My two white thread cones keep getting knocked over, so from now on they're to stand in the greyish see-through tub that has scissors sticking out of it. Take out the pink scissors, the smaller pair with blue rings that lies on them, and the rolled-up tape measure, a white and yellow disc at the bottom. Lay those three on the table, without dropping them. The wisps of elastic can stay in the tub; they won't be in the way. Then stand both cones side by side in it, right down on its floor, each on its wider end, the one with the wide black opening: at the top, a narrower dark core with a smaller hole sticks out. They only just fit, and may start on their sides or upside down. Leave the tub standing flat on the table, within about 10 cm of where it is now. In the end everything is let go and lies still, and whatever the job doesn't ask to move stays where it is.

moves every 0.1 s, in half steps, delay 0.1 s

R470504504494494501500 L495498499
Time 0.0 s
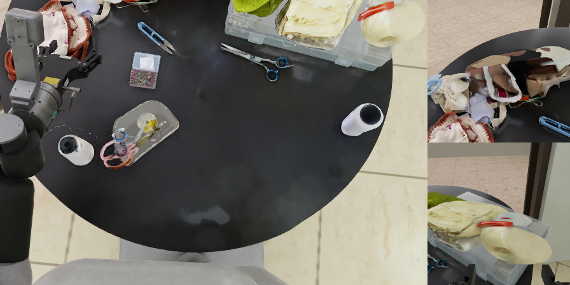C577 R606651313465526590593500536070e588664192 L444681337511556582599501486071e423674209

R440508509487486501500 L487496498
R445506509488486500500 L487496498
R445506509488488500500 L490498499
R433508508487486501500e531480501 L490498499
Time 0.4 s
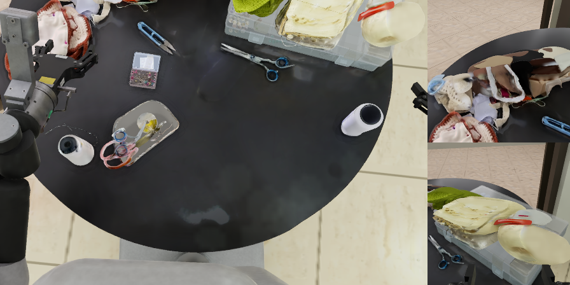C577 R596653315458533585590505543070e591662193 L442680336511556582599501486071e421673209

R421506511486482499500e537478509 L487496498e476490498
R447508505487486498500 L492496498e474490499
R447504508488488500500 L490496499
R436506509487486501500 L492498498
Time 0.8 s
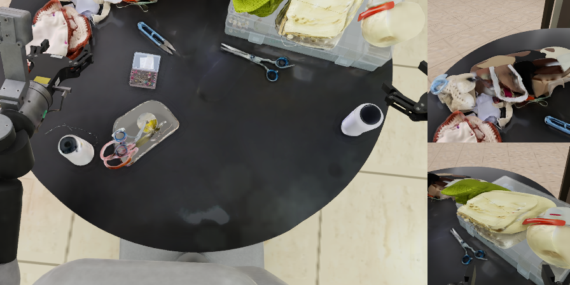C577 R585654316451540577586510550070e596660195 L440680336511556582599501486071e418672209

R421506511487482501500 L487496498
R447504508491488501500 L490496499
R447502508491486501500 L492496498
R436506509487484501500 L492498498e474488499
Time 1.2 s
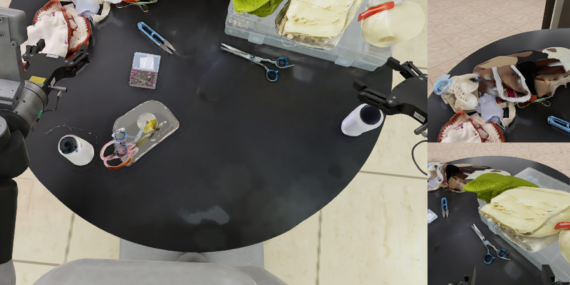C577 R572656318443546568581515557070e601658201 L439679336511556582599501486071e416671209

R426506512484482500500 L489496497e469486499
R450502510490488499500e530480531 L488498500
R450502510490488499500e529478534 L488498500
R438510508486486499500 L486496499
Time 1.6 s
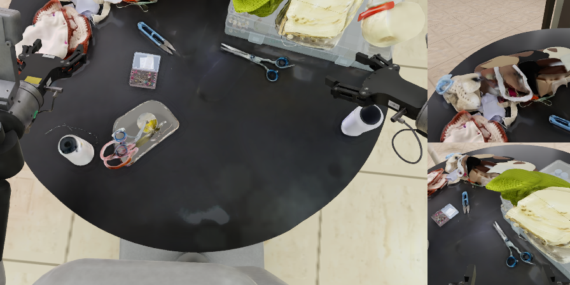C577 R560657319437552558575521563070e605656209 L437678336511556582599501486071e413670208

R425508511487484501500 L482496497
R450502510491488501500 L487496498e473486497
R451502507490488499500e520478544 L487496498e469484499
R438508505486488499500e520476555 L483496498
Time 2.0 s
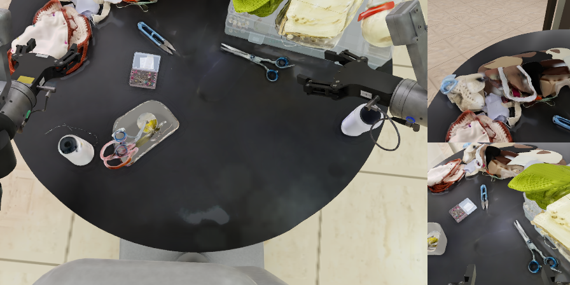C577 R548658321431556547569528567070e608654219 L434677336511556582599501486071e410668208

R429512504485484497500 L482496497
R452504505490488499500 L487496498
R452502505492490498500 L488496500e476484498
R440510500486490496500e517462555 L487494498e471480498
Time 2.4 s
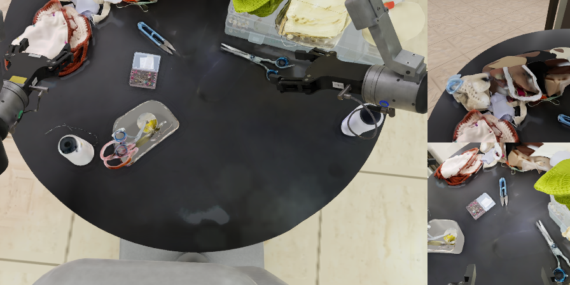C577 R537661321429560535563534570070e610650229 L432677335512556582599500486071e407666207

R426514496484486496500e522448566 L480496498
R459510501492490493500 L485498497
R458508499492492493493 L487496498
R443514493487492494493 L486496499
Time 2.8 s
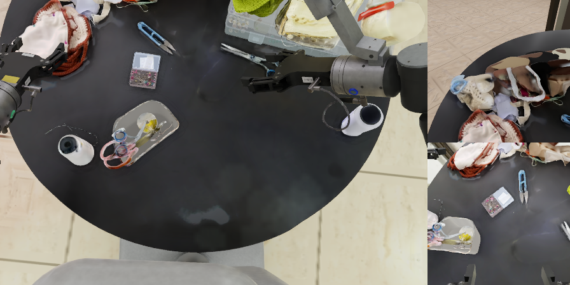C577 R525663320428565524559540570069e612644240 L429676335511556582599501486071e403663207

R432518490486488492495 L483496498e472478495
R456508495492492493500e499462551 L487498498e470476496
R454508492491492492493e494466550 L485500497
R446516487489492488493 L485498497
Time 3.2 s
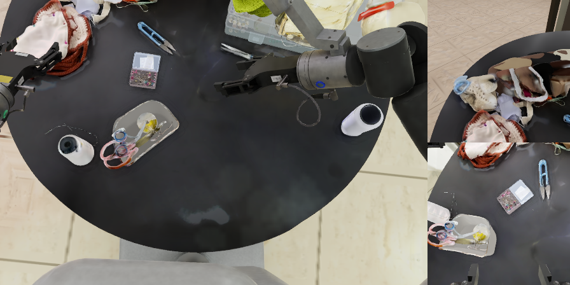C577 R514667317430570513557544570062e610638250 L427675335511556582599501486071e399661206

R433520480487488489495 L483498498
R454510487492492493500 L488498500
R455512486492494491492 L488500500e480480498
R446520478490494487492e467480551 L487498498e475476496
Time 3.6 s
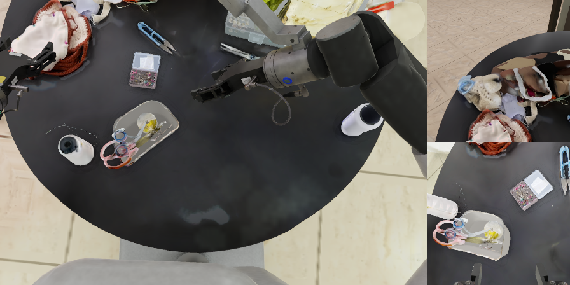C577 R504670314434575504556546569056e606634261 L425674335512556582599500486071e398659205

R434524469488490486495 L480498498
R457512481492494491500 L487498498
R458514478492494491500 L487498498
R450522473490494487500e464456550 L487498498
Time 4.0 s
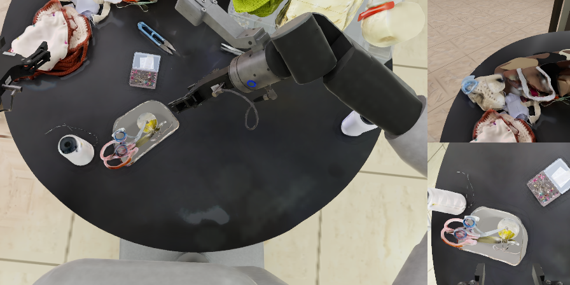C577 R494674309440580495557546568051e599631270 L423673334511556582599501486071e395656205

R444524467489494485500e458448556 L486498499
R464516481495496487500 L490498499e482482497
R470512485497496490500 L490498499e482480497
R472512484495496491500e470464529 L487500498
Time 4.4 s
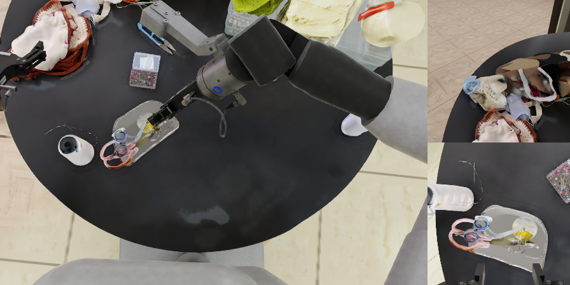C577 R485678303447584488559546566051e592624278 L421673334511556582599501486071e393654204

R475512484496496493500e472458528 L490500499
R482508492498498492500 L493500500
R486506492499498494500 L495500499
R487506494498498497500 L495500499
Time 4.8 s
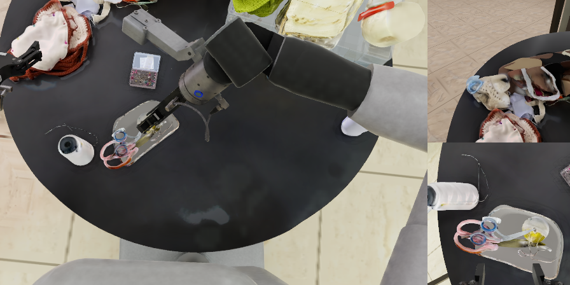C577 R481680300451586485559545566051e588619282 L419672334511556582599502486071e392653204

R489506493e486470512 L496500500e490488499
R490506494498500497500e486464512 Le488486500
R495504499 L495502499
R492504498500500496500 L496502498
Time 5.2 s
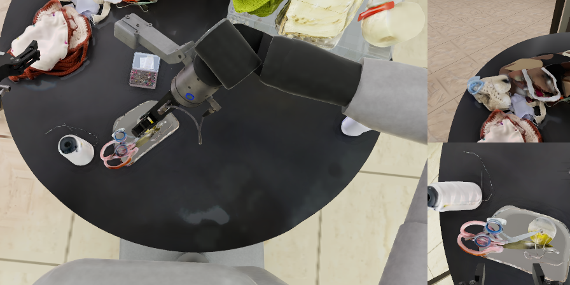C577 R479681299453587483560545566051e585615284 L419672334511556582599501486071e390651204

R493504495 L496500500
R495502499e492480507 L497500499
Re496482505
hold
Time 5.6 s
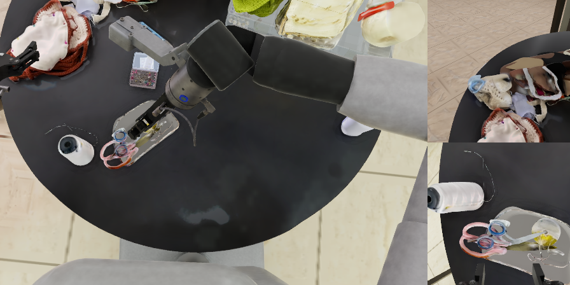C577 R478682298454587483561545565051e583613285 L418672334511556582599502486071e390651204

hold
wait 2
R482512501
R462526501500498500500
R449540495
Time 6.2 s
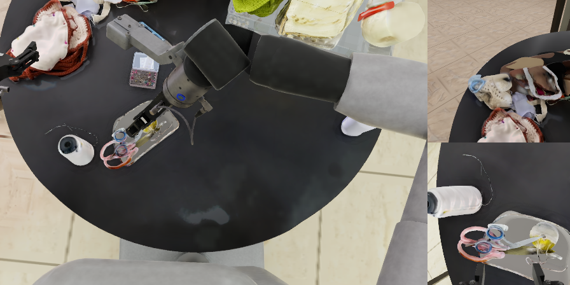C577 R474684299454587484560544566051e580614286 L418672334511556582599502486071e390651203

R444548495
R462534494497498499500
R473532490
R480536493
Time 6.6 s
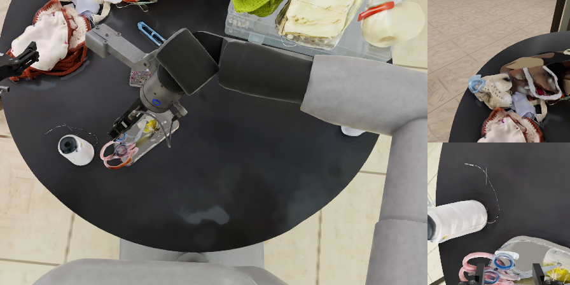C577 R466691299454587483560545567051e572618288 L418672334511556582599501486071e390651203

R483536487
R487528489
R492516493500498500460
R498506497500500500460
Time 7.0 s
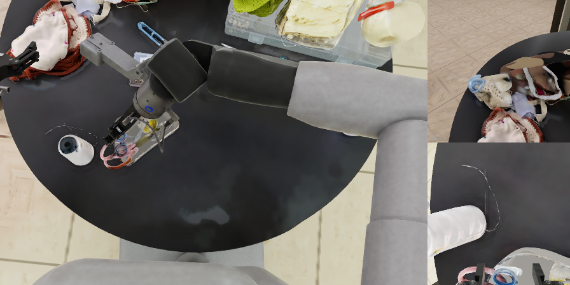C577 R463696298454587483560545567039e569621288 L418672334511556582599501486071e390651203

R501502497498500501461
R501502497498500501471
R502502499499500498471e499492503
R502502499499500498471e499490503
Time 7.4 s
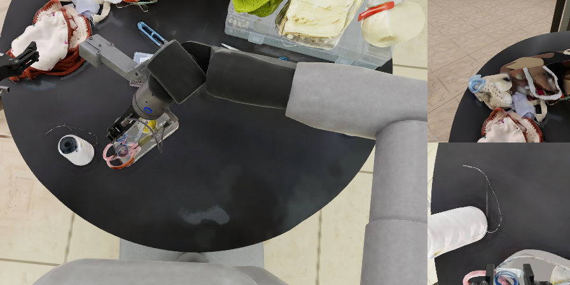C577 R463696297454587482560545566030e569621288 L418672334511556582599501486071e390651203

R502484499
R500464500
R501448502
R500442504
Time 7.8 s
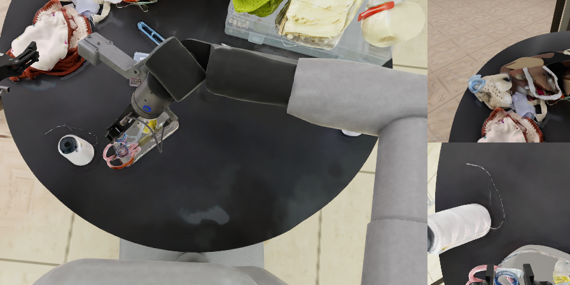C577 R463691297455587481560545566030e569618289 L418672334511556582599501486071e390651203

R500462504
R499484503
hold
hold
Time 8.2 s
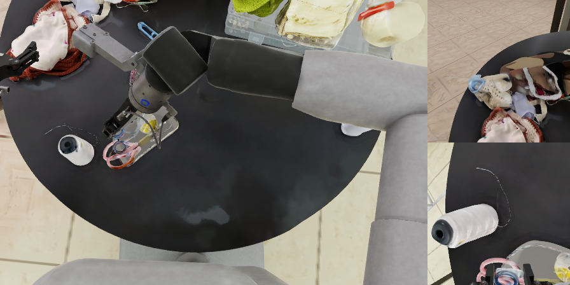C577 R463686297454587482560545566030e570615289 L418672334511556582599501486071e390651203

hold
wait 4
R516486504504492495490
R534472508507484492490
R549462518512476489490
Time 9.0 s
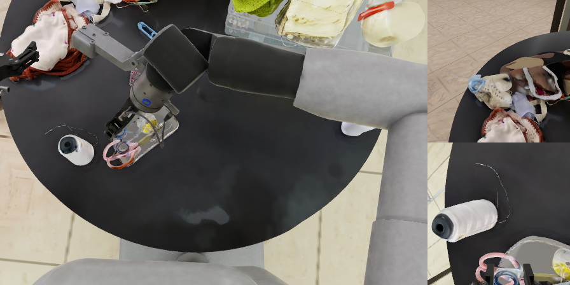C577 R467684297459589481557542571030e570612289 L418672334511556582599501486071e390651203

R556458521515472487490
R558464520515472487490e511442498
R559470519514472488490e507426496
R566482522515472482490
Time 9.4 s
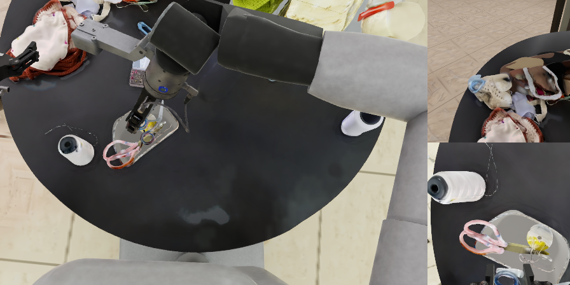C577 R478678300471594482544530585030e572602289 L418672334511556582599501486071e390651203

R566488522515472482490
R564496519515470482490
R564498519515470482490
R564512514513470483490
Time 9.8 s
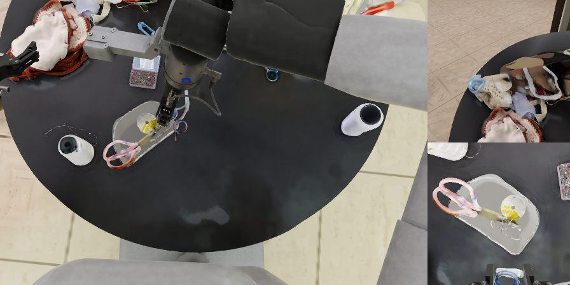C577 R491677305485598488527516595030e573590287 L418672334511556582599501486071e390651203

R564526514513472483490
R555546512511476487490e491460492
R547556510509480488490e481466495
R545554511509482488490
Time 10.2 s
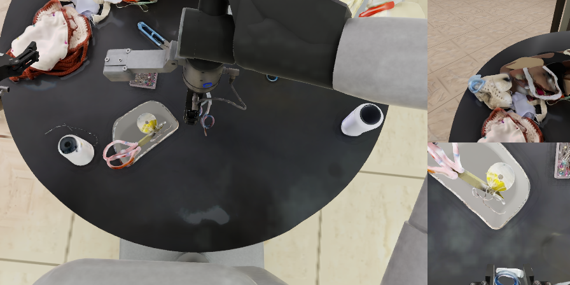C577 R502685308496600495511506599030e572585286 L418672334511556582599501486071e390651203

R533558506506484490490
R527562503505488493490
R521560500503490494490e482512508
R515542498501492495490e482506505
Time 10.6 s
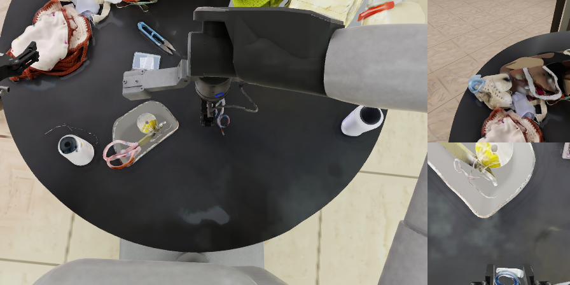C577 R508696309501600499502501600030e570586287 L418672334511556582599501486071e390651203

R509534499501496497490
R504532502
R504532500499498498490
R503526501
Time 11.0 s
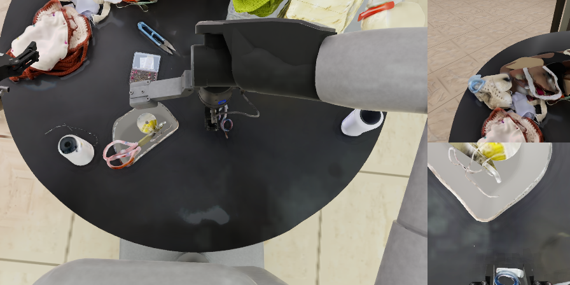C577 R510702309503600499500501600030e568588288 L418672334511556582599501486071e390651203

R500520500
R500516500
R500514500
R500514500
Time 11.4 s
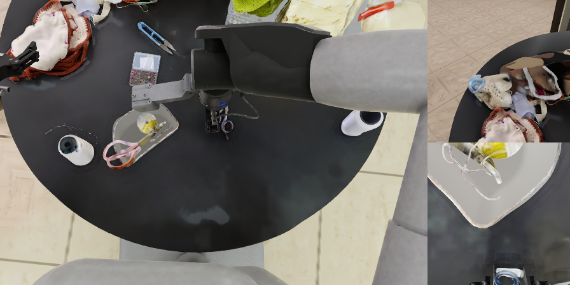C577 R510705309503600499500501600030e567590288 L418672334511556582599501486071e390651203

R501514502
R501514502502498499490
R501510502
R497504499502500499517
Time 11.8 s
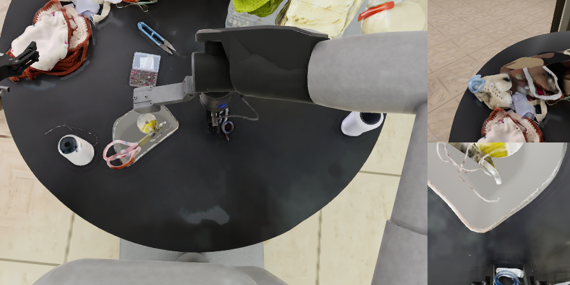C577 R510708309503600500499500600030e567591289 L418672334511556582599501486071e390651203

R498502501500500500517
R496502498500498500515
R497502499
hold
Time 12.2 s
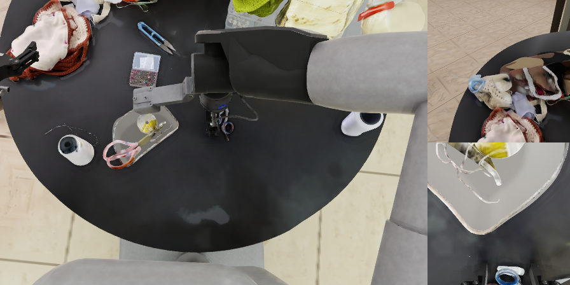C577 R510708310503600500499500600045e567591289 L418672334511556582599501486071e390651203

hold
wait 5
R497468499
R494438497499498503500
R466426492498486513508
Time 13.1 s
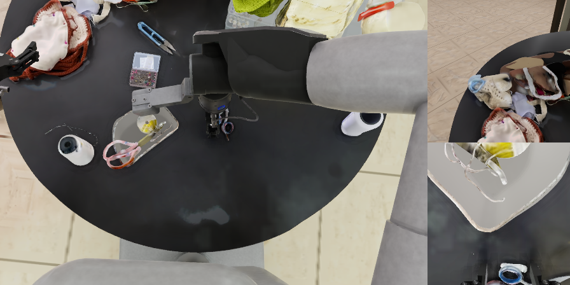C577 R509703308503600499497501600045e567589288 L418672334511556582599501486071e390651203

R444434483495476519508
R436448477494474522511
R437460479496474521507e508498498
R459478484496482514505e507506500
